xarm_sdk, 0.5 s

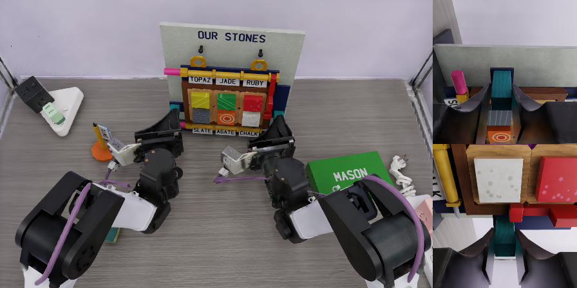R 515 -142 125, 98 19 -1, 1 0 100, 22. L 535 98 124, 99 17 -2, 2 0 100, 22. Camera -11 2 861, 54 -1 -84, -1 -100 1
right.set_servo_cartesian([515.4, -142.3, 125.3, 90.5, 0.0, 100.8])
right.set_gripper_position(215)
left.set_servo_cartesian([534.8, 97.7, 124.4, 91.2, -0.1, 99.7])
left.set_gripper_position(216)

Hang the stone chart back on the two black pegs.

right.set_servo_cartesian([527.5, -145.3, 124.7, 90.8, -0.6, 101.4])
right.set_gripper_position(0)
left.set_servo_cartesian([547.2, 93.4, 125.1, 91.7, -0.3, 97.9])
left.set_gripper_position(0)
